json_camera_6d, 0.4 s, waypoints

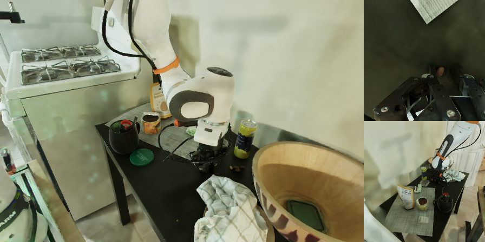R 85 167 669, -4 85 53, 92 -18 35, 31. Camera 505, 4 -85 -53
{"arm": {"position": [0.085, 0.167, 0.669], "rotation": [-0.389, -0.500, 0.774, 0.921, -0.179, 0.347], "gripper": 0.031}}

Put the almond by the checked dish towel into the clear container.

{"arm": {"position": [0.084, 0.166, 0.668], "rotation": [-0.385, -0.501, 0.775, 0.922, -0.176, 0.344], "gripper": 0.000}}
